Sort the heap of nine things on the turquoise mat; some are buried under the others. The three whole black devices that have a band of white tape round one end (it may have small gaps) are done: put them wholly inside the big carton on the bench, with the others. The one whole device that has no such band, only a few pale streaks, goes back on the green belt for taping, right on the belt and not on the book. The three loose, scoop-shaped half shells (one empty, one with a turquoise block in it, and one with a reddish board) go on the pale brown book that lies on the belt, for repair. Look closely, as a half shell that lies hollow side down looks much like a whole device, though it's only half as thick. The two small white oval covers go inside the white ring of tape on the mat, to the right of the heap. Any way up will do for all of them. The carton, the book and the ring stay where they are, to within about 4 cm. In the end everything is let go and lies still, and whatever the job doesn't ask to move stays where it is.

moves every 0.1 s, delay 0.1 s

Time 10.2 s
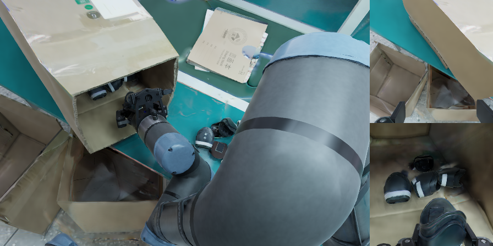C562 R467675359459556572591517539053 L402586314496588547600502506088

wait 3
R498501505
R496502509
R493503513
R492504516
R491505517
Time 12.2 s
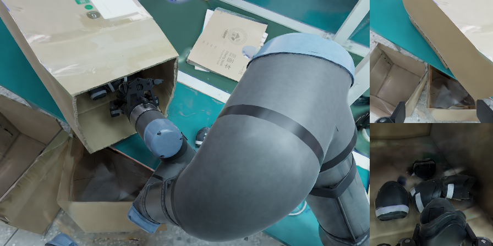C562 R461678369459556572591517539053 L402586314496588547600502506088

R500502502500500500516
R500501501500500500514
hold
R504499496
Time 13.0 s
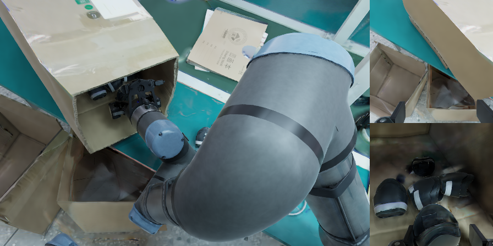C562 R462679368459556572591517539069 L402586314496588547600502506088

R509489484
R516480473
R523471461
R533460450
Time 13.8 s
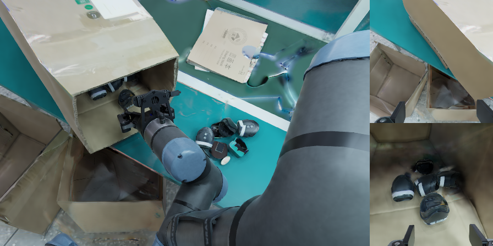C562 R475664350459556572591517539069 L402586314496588547600502506088

R558458482500500500508
R567454488
R566457492
R561461495
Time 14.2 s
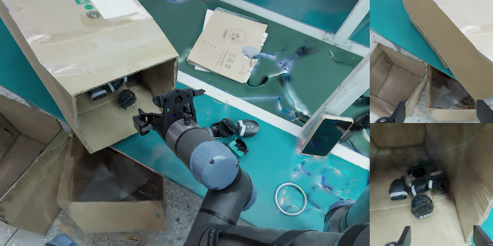C562 R487655346459556572591517539077 L402586314496588547600502506088

R544473496
R529483498
R516491498
R508495499
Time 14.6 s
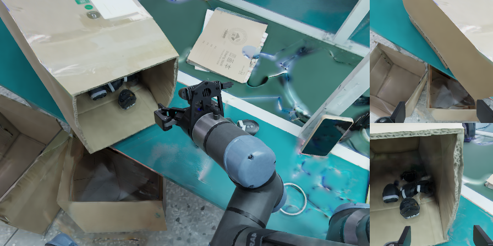C562 R498648345459556572591517539077 L402586314496588547600502506088

R504498499
R502499499
hold
hold
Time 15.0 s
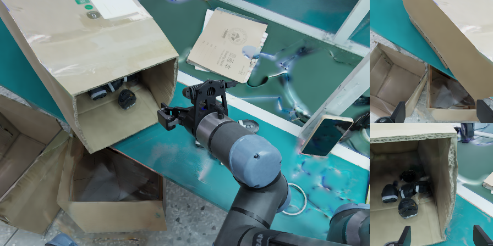C562 R500647345459556572591517539077 L402586314496588547600502506088

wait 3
R500501501500499499500
R502503503500498496500
R504507506500497492500
R508512509500495487500
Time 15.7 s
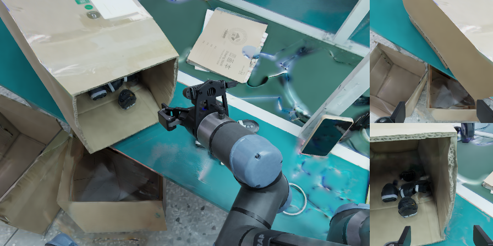C562 R500647345459557571591516539077 L402586314496588547600502506088

R512517512499492481500
R517522515499490476500
R522527517497487472500
R528529519496485468500
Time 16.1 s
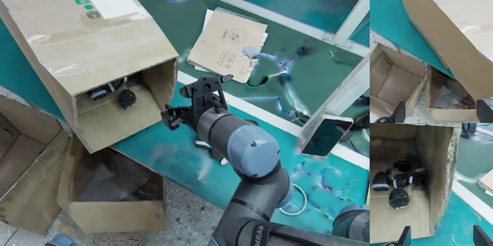C562 R503651347463563569589503545077 L402586314496588547600502506088

R534532519494482466500
R539533518492479464500
R544534516490477464500
R549533513487475465500
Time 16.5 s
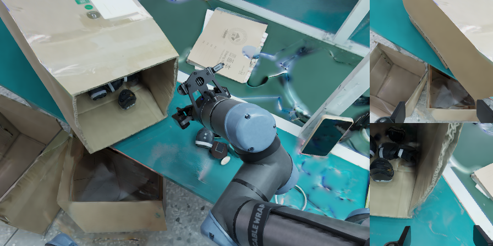C562 R512659352475576560578479559077 L402586314496588547600502506088

R553531509485473466500
R557528505483472468500
R559525500481471471500
R560521496479471474500
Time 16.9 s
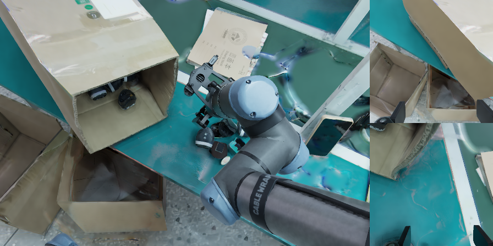C562 R523666354485587546558470575077 L402586314496588547600502506088

R559517492478471478500
R557513488478472482500
R554510485478474485500
R551506483479476488500
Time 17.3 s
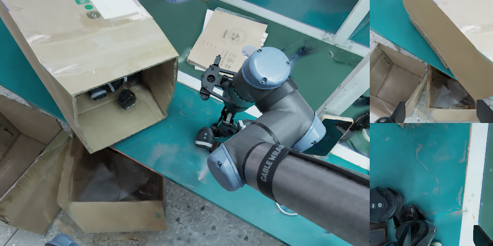C562 R537670352495596527532476592077 L402586314496588547600502506088

R546503483480478491500
R540501483482481494500
R534499484484484496500
R527498487487487498500
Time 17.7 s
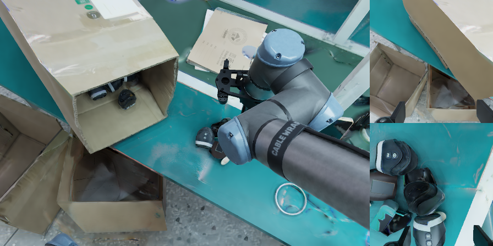C562 R548672348499599510513490599077 L402586314496588547600502506088

R519498490491491499500
R512499494494494500500
R507499497497497500500
R503500499
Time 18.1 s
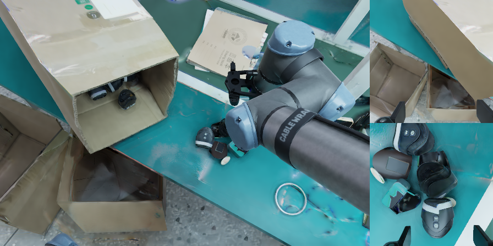C562 R553671345500600501504499600077 L402586314496588547600502506088

R502500500
hold
hold
hold
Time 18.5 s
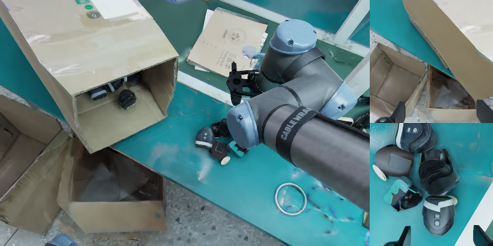C562 R554671344500600500503500600077 L402586314496588547600502506088

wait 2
R500505500500499500500
R500510499
R500515500500498500500
R501519499
R501520499500497500500
R502521499
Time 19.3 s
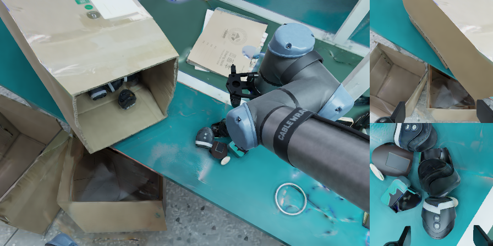C562 R554674345500600500502500600077 L402586314496588547600502506088

R502520499
R502519499
R501517499
R501516499
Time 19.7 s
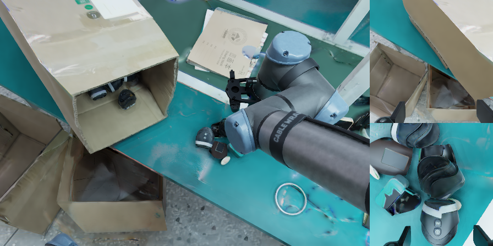C562 R554679345500600500500500600077 L402586314496588547600502506088

R500514499
R500514499
R500513499
R500514499
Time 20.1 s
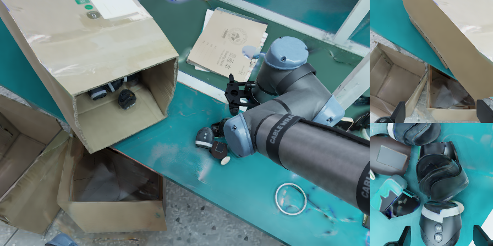C562 R554683345500600500500500600077 L402586314496588547600502506088

R500512499
R500511499
R500508499500499500460
R500505500500499500460
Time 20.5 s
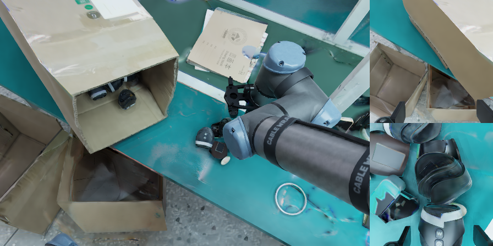C562 R554685344500600500500500600077 L402586314496588547600502506088

R500503500500499500460
hold
R500501499500500500460
R500499499500500500460
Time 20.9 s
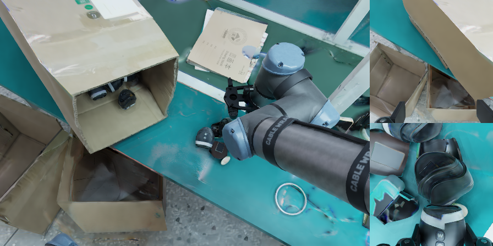C562 R554686345500600500499500600054 L402586314496588547600502506088

R500499499500500500460
R500499499500500500460
R500486499
R500474499
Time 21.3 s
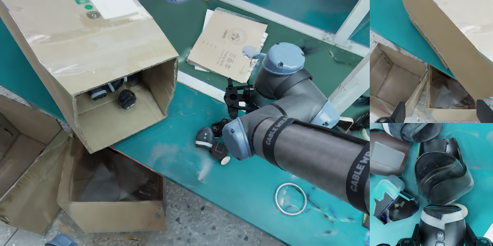C562 R554686344500600500499500600054 L402586314496588547600502506088

R497457495500502504490
R493444491501505508490
R488447484502509515490
R484454478503513521490
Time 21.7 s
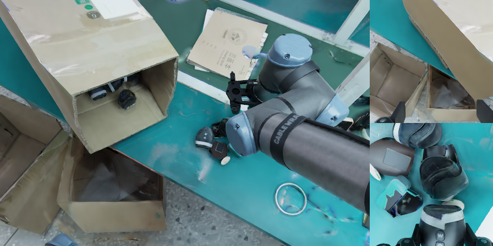C562 R554678343497600500501500600054 L402586314496588547600502506088

R481462474504515525490
R480469471504517527490
R479472470504517528490
R479473470504517528490
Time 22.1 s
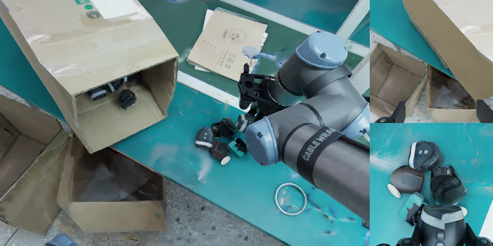C562 R549668338479598505513498599054 L402586314496588547600502506088

R478473469504517528490
R478473469505518529490
R479474469505518529490
R479474469505517529490
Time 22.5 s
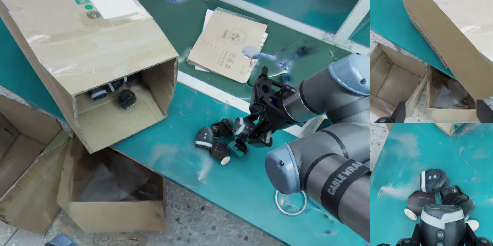C562 R544662331458590513528499596054 L402586314496588547600502506088

R482477473504515525490
R484480476503513522490
R489485483502509515490
R493490489501506510490
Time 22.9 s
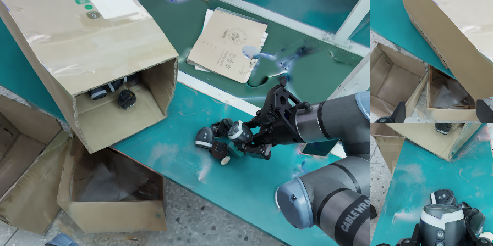C562 R539656325442578524540502591054 L402586314496588547600502506088

R496494493501503505490
R498497496501501503490
R499498498
hold
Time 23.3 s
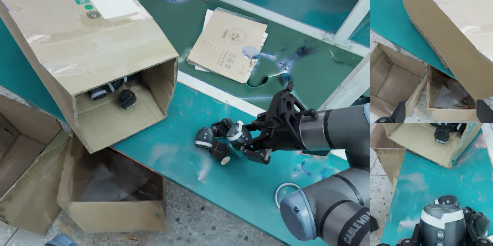C562 R538654323439574527544504590054 L402586314496588547600502506088

hold
hold
hold
hold
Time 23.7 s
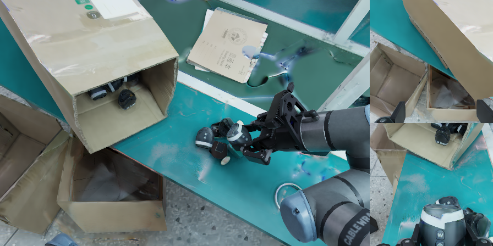C562 R538654323438574527543504590054 L402586314496588547600502506088

hold
R498501502
R490502509500501500490
R478503518501502500490
R462505529502504501490
R445507538503505502490
R428510543504506504490
R412513545504507507490
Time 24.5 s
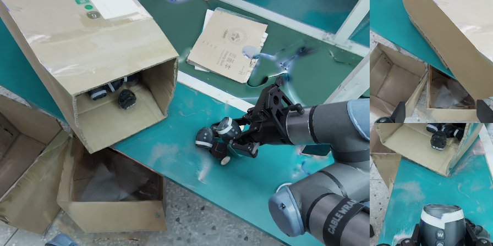C562 R530655329438573530546503589054 L402586314496588547600502506088

R399517542505508510490
R389520535504509512490
R384523525503509515490
R384525513502509517490
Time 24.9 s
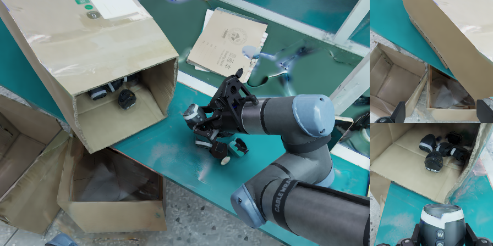C562 R508659340436567537551502586054 L402586314496588547600502506088

R388526502501508518490
R398525492500507518490
R412524486499506517490
R429521483499505515490
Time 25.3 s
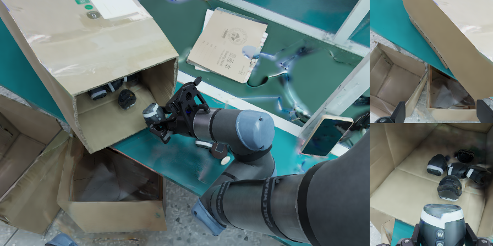C562 R481664343430557542556509582054 L402586314496588547600502506088

R448516485499503512490
R467511489499502508490
R480507493499501505490
R490504496
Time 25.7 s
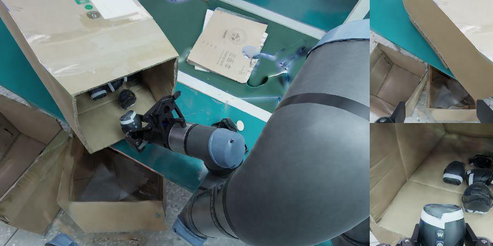C562 R467668339425549544558515580054 L402586314496588547600502506088

R495502498
R497502499
R498501499
R499501499
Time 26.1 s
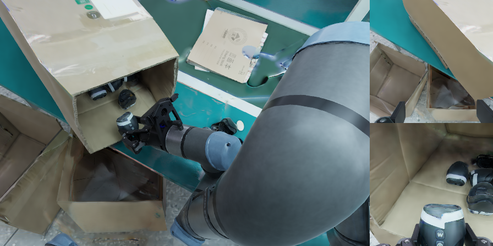C562 R466669339425548544558517580054 L402586314496588547600502506088

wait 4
R495500503
R491501506
R486501508
R483502510
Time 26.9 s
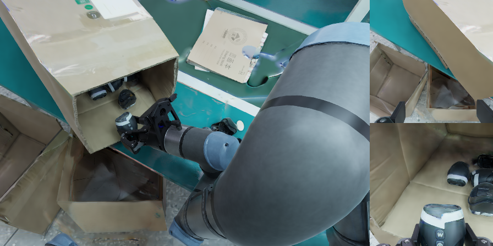C562 R465669339425548544558517580054 L402586314496588547600502506088

R481502511
R480502511
R480501511
R480501511
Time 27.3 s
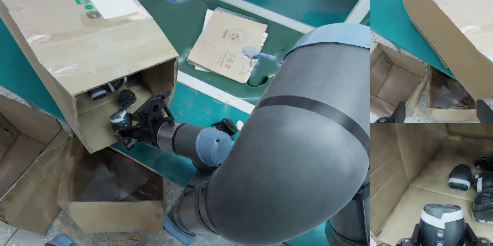C562 R460669342425548544558517580054 L402586314496588547600502506088

R480501511
R480502511
R480502511
R480502511
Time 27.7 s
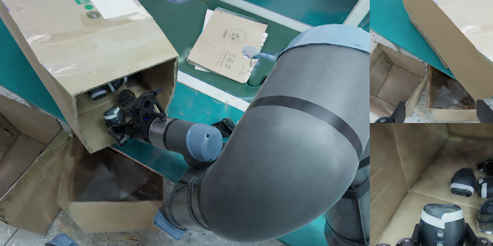C562 R455670345425548544558517580054 L402586314496588547600502506088

R480502511
R480502512
R480501512
R480501512
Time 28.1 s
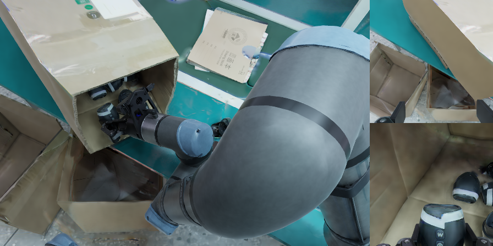C562 R451670347425548544558517580054 L402586314496588547600502506088

R480501511
R480502511
R480502511
R480502511
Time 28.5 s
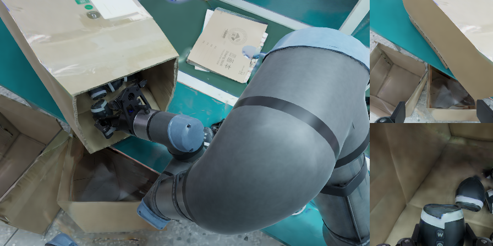C562 R446670350425548544558517580054 L402586314496588547600502506088

R481503511
R483504510
R486505508
R488505507
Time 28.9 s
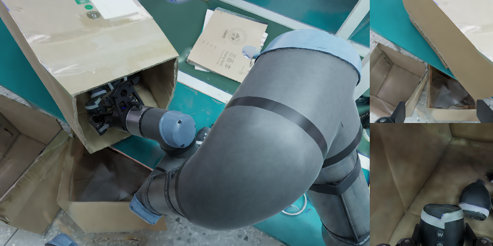C562 R441671353425548544558517580054 L402586314496588547600502506088

R491506505
R492506505
R494505503500500500515
R496503502500500500515
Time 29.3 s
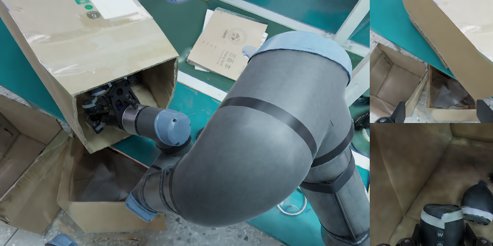C562 R439672354425548544558517580054 L402586314496588547600502506088

R498502501500500500515
R499501501500500500515
R499500501500500500514
hold
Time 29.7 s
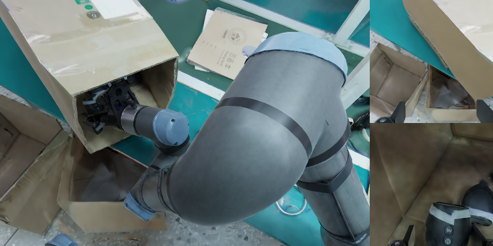C562 R439673355425548544558517580069 L402586314496588547600502506088

R505499498
R510499495
R515496492
R518492490
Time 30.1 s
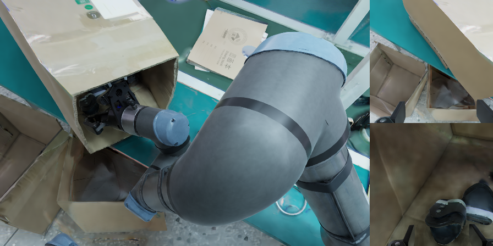C562 R439673354425549544558517580069 L402586314496588547600502506088

R519488490
R517489491
R529479485
R541469478
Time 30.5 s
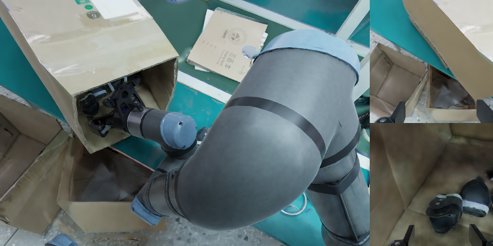C562 R444671352425549544558517580069 L402586314496588547600502506088

R555459472
R565451468
R553460474
R558459479
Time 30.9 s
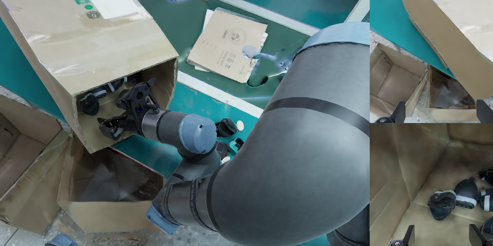C562 R457661344425548544558517580069 L402586314496588547600502506088

R562458484
R570454489
R577450492
R561461495
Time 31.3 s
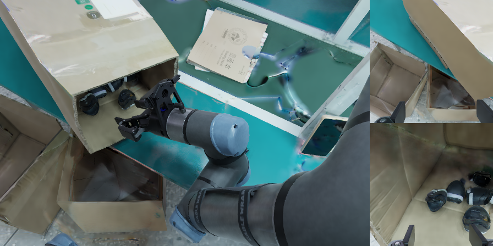C562 R469653341425548544558517580069 L402586314496588547600502506088

R553466496
R546471497
R534479498
R523485499
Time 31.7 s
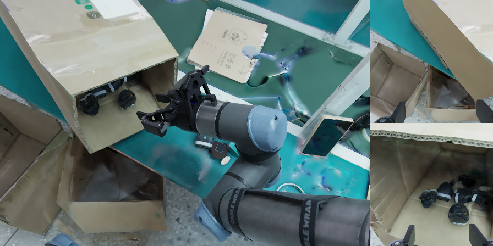C562 R483644340425548544558517580069 L402586314496588547600502506088

R514491499
R507495499
R504497499
R503498499
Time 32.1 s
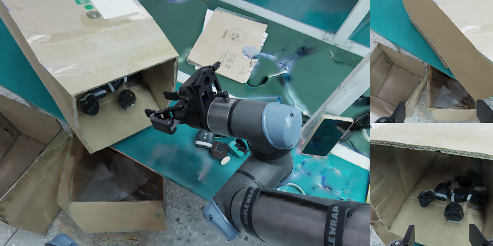C562 R487641339425548544558517580069 L402586314496588547600502506088

R502499500
hold
hold
hold
